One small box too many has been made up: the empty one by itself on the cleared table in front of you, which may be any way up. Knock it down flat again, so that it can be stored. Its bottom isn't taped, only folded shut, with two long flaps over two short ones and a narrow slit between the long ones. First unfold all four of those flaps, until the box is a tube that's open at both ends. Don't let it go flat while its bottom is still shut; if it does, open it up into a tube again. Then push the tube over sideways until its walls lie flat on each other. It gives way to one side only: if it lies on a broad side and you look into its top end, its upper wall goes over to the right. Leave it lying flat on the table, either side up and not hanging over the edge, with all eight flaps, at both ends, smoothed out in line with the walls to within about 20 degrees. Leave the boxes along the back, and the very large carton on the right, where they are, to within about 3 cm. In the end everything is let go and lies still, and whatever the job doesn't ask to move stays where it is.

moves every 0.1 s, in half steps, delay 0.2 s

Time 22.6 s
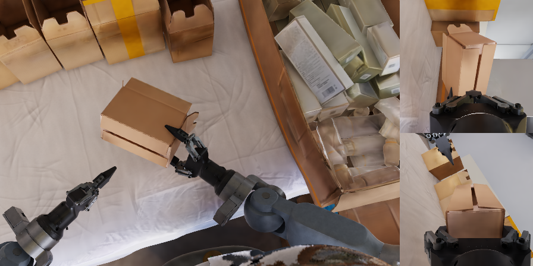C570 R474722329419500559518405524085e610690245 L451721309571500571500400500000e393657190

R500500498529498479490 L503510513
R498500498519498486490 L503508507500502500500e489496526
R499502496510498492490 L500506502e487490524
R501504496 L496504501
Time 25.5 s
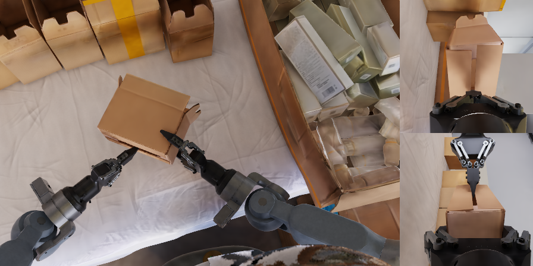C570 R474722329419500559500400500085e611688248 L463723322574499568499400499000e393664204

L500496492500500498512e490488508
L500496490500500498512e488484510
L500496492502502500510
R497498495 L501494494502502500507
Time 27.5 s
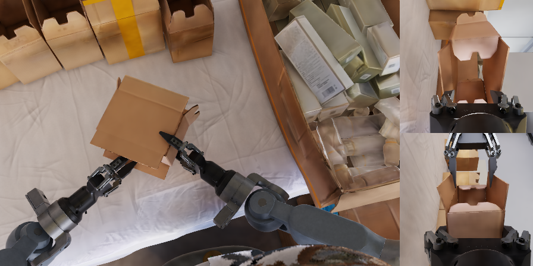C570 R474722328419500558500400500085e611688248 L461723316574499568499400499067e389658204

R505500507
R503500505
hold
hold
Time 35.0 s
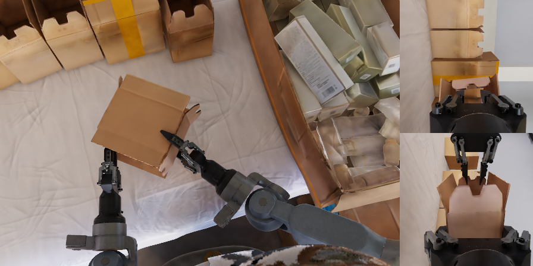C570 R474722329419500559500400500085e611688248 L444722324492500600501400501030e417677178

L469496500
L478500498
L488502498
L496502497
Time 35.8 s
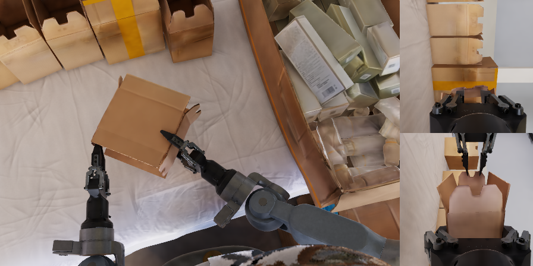C570 R474722329419500559500400500085e611688248 L438722321492501600501400501030e415673175

L497498477
L504488482500504500480
L507476487500508500480e487476485
L509470487500510500485e483470484
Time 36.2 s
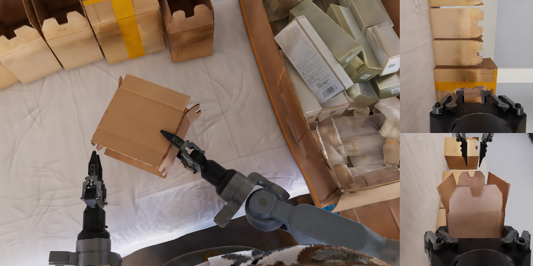C570 R474722329419500559500400500085e611688248 L437722316493501600501400501025e413669172

L509470487500510500500
L511472488500512498500
L511472488500512498500
L509472487500510500500
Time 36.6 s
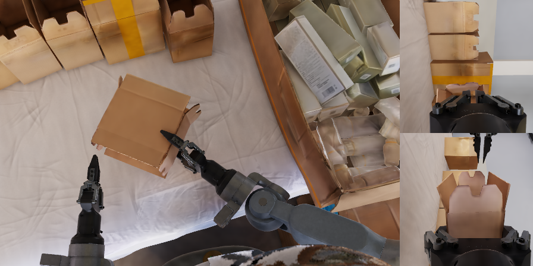C570 R474722329419500559500400500085e611688248 L439716313501501600501400501010e409663170

L509474487500508500500
L506484493
L504494499
hold
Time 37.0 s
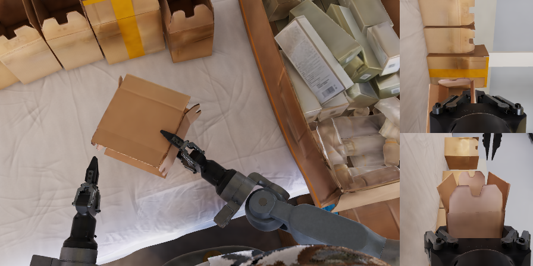C570 R474722329419500559500400500085e611688248 L440712311506501600501400501010e405658170

hold
R490508500 L502484500
R480516500498500498490 L502470500
R463532503495500493490 L502452500500500500490
R452540504494500491490 L504440501500500500490
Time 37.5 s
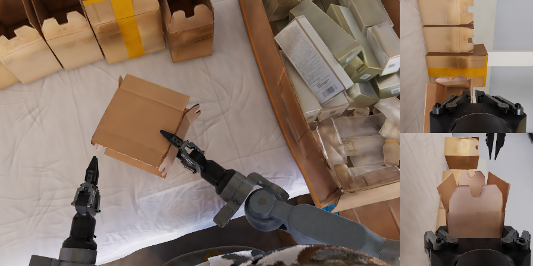C570 R473724329419501559499400500085e609690248 L440709311506501600501400501010e403656170

R438548504494500489490 L509464506496502501495
R432554502493500486490 L513498509490504500500
R432556502492500488490 L511516508487504502500
R436556505494500489490 L511512508489504502500e495498505
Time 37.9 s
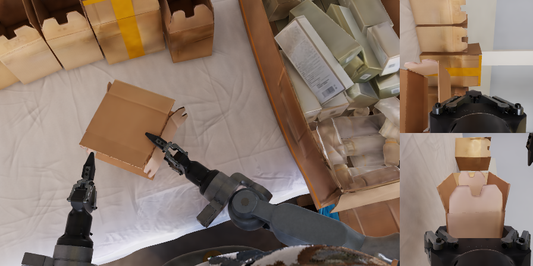C570 R462733329420510559491401505085e600693250 L441704312507505600501400505000e400651170

R463556503495500493490 L513512509489504502500e497500505
R487548502 L512512511489504502500
R502540500 L512512511487504502500
R498526500 L512514511487504502500
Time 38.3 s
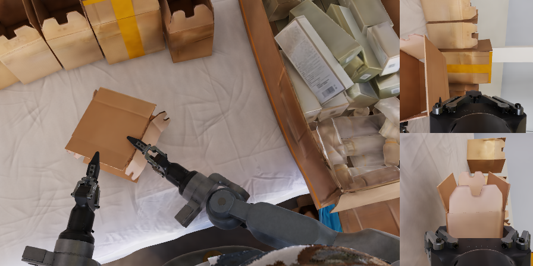C570 R454742330421515559487401508085e591696252 L443707314510514599503401513000e398650172

R496516499 L513512509489504502500
R496516499 L513514509489504502500
R496510497 L512514511487504502500
R496504497 L512514511487504502500
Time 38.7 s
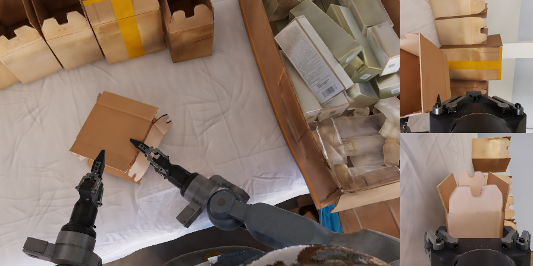C570 R454746330421516559486401508085e589697252 L445711316513523597505403522000e396649175

R496500499500498500514 L512512511489504502500
R496500499500498500513e502496513 L511514508489504502500
R496500499500500500511 L511514508487504502500
L513514509487504502500
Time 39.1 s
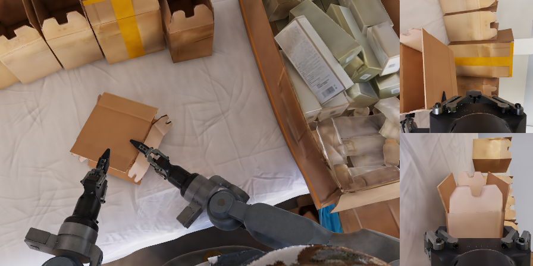C570 R454746330420515559487401508094e589697253 L447714318515531594507405530000e394650178

R502504498 L514512511489504502500e500512512
R503502496 L514514511489504502500
R516500491 L512512511489504502500
R528496483e533490501 L513512509487504502500
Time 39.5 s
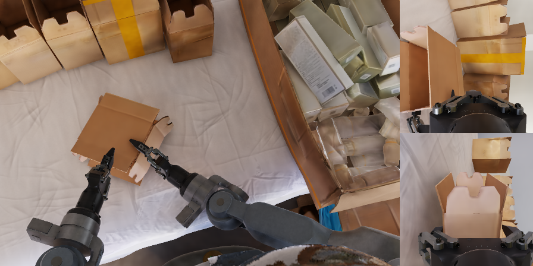C570 R454747330421515559486401508097e590696253 L449718319516540590510408539000e393651181

R534494483e539488498 L513512509487504502500
R531490480 L514512511489504502500
R530490482 L514514511489504502500
R532492482 L512514511487504502500
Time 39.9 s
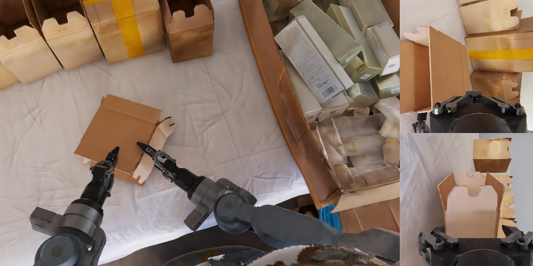C570 R460746327421516559486401508097e596695252 L451721321518548586512412547000e393653184

R532490484 L510514510487504502500
R534490483 L510514510489504502500
R534490483 L511518508489502502500
R534490483 L510518510487502502500
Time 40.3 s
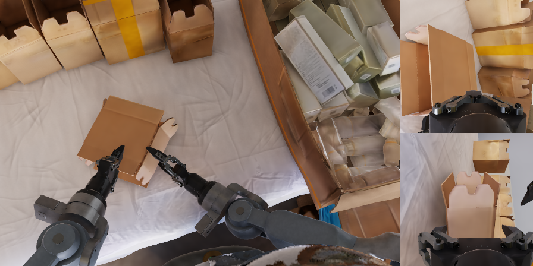C570 R466745324421516559486401508097e602693250 L453724323520556581515417554000e393656188

R534482483 L510516510487504502500
R537474481 L508514512489504502500
R532474482 L508514510489502502500
R526478485 L509512508491502502500
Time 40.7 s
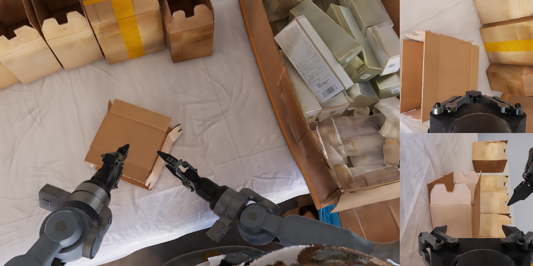C570 R474742321421516559486401507097e609690248 L455728324521563575518422560000e394660192

R517486489 L505508505
R514490493 L502508502496502499500
R507496495 L502506500
hold
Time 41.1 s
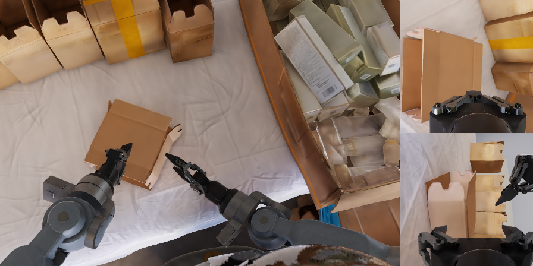C570 R478739319420515559486401507097e614687246 L457729325522566572519425564000e394663195

hold
hold
R502492500 L506506501
R504486499 L512510500
R508474500 L523518499
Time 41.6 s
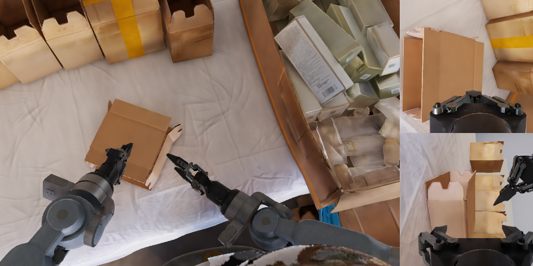C570 R478738319421516559486401508097e615686246 L457730326522567571519425564000e395664196

R512466502 L531522498
R514454503 L541528498
R514450503 L545530501
R514448501 L545534499
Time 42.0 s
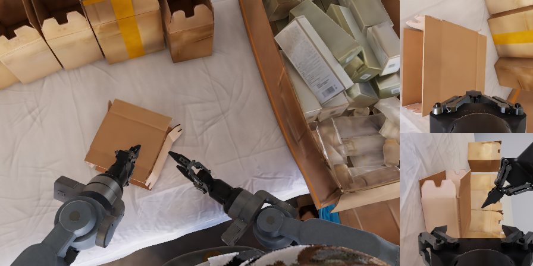C570 R480732319421516559486401508097e618684247 L463734326522566571519425564000e398669197

R514450503 L541534500
R508470500 L516530501
R502488500 L493524505e513512495
L476516509e506502493
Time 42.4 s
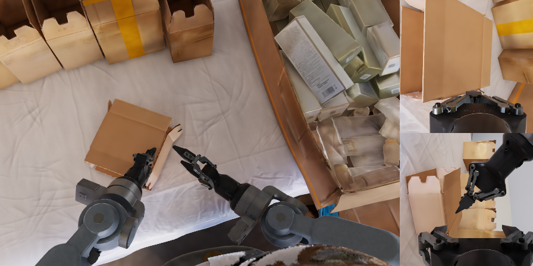C570 R483723319421515559486401507097e623680247 L471740326522567571519425564000e403674198

L469510510
L465506511
L465506511
L467506512
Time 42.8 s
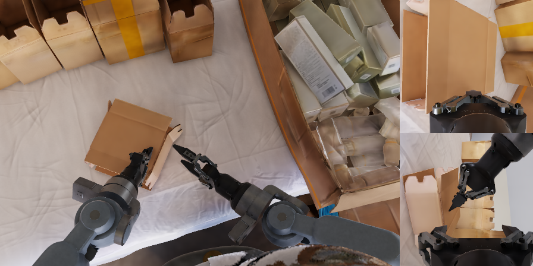C570 R483723319421515559487401508097e623680247 L466742327522567571519425564000e403675198

L465506511
L465506513
L465506513
L467504514
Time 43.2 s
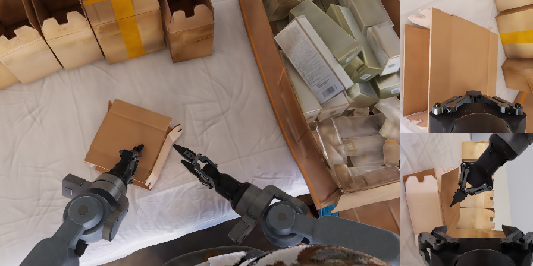C570 R483723319421516559486401508097e623680247 L460743329522567571519426564000e401673198

L467506512
L467508512
L467508512e502502498
L469510510e504504499
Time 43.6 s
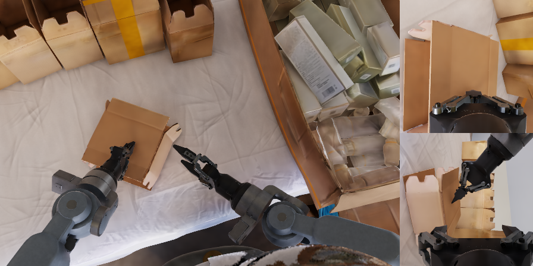C570 R483724319421516559486401508097e623680247 L454744332522567571519425564000e400672199

L472514508
L472518507
L474518507
L476522505
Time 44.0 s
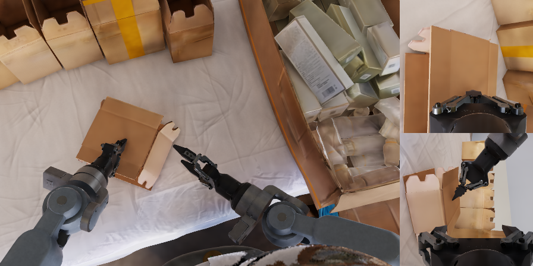C570 R483724319421516559486401508097e623680247 L448746334522566572519425563000e400672199

L479524504
L481526502
L483528503
L487528503
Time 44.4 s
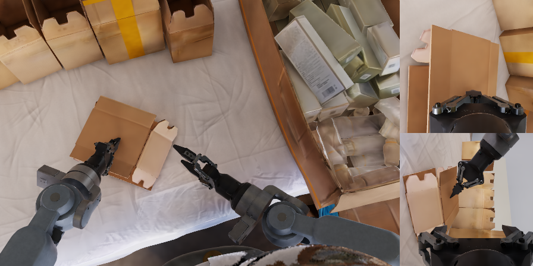C570 R483724319421516559486401508097e623680247 L444750336522566572519425564000e401672200

L487528505
L487528503
L487528503
L489524502
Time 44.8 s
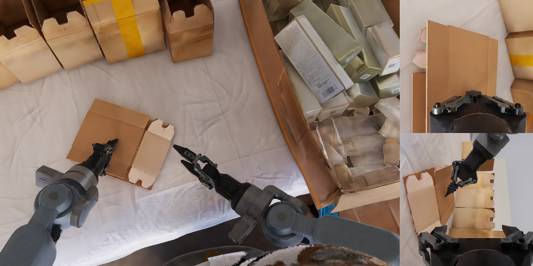C570 R483724319421516559486401508097e623680247 L441755336522566571519425564000e401674201

L493520503
L496520501e513512498
L498520502e515514499
L496518499
